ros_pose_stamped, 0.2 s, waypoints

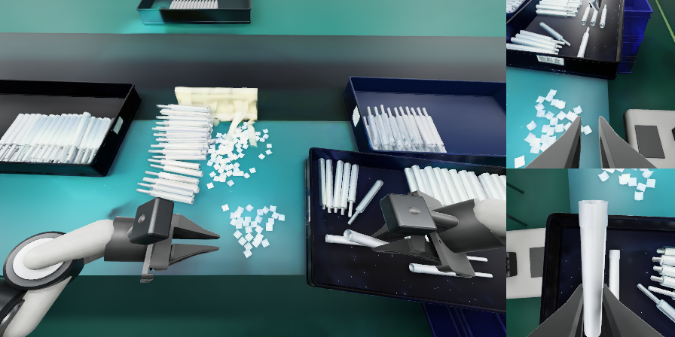R 448 -42 139, 0 49 -87, 100 -8 -4, 14. L 450 229 150, 3 -91 -42, -100 -4 0, 15. Camera 379 168 488, 52 -2 -85, -2 -100 1
right_pose: {position: {x: 0.4479, y: -0.0422, z: 0.1391}, orientation: {x: -0.715, y: -0.652, z: -0.172, w: 0.186}}
right_gripper: {position: 0.0141}
left_pose: {position: {x: 0.4505, y: 0.2294, z: 0.1498}, orientation: {x: 0.608, y: -0.585, z: 0.386, w: 0.373}}
left_gripper: {position: 0.0146}

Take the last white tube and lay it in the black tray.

right_pose: {position: {x: 0.4446, y: -0.0630, z: 0.0928}, orientation: {x: -0.747, y: -0.664, z: -0.023, w: 0.027}}
right_gripper: {position: 0.0000}
left_pose: {position: {x: 0.4498, y: 0.2344, z: 0.1492}, orientation: {x: 0.607, y: -0.586, z: 0.386, w: 0.373}}
left_gripper: {position: 0.0141}
